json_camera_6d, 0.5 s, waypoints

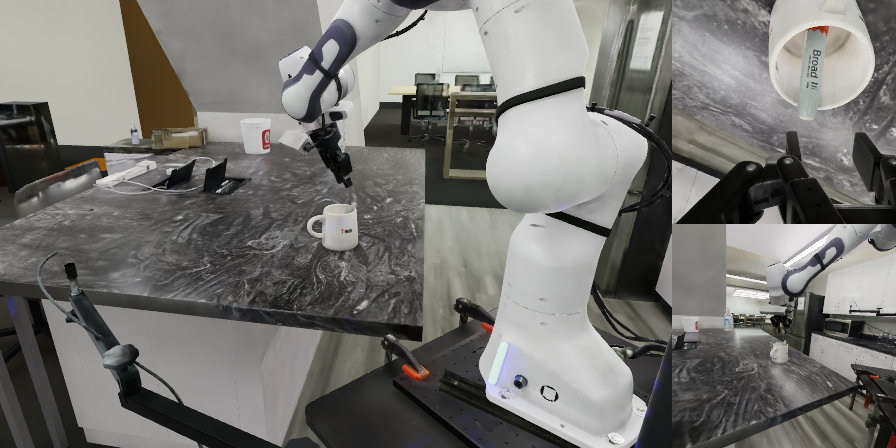R 21 -114 1189, 35 80 49, -45 -32 84, 41. Camera 524, 0 -93 -38
{"arm": {"position": [0.021, -0.114, 1.189], "rotation": [-0.825, 0.509, -0.247, -0.445, -0.316, 0.838], "gripper": 0.041}}

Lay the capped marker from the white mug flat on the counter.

{"arm": {"position": [0.046, -0.064, 1.214], "rotation": [-0.876, 0.479, -0.060, -0.259, -0.361, 0.896], "gripper": 0.041}}
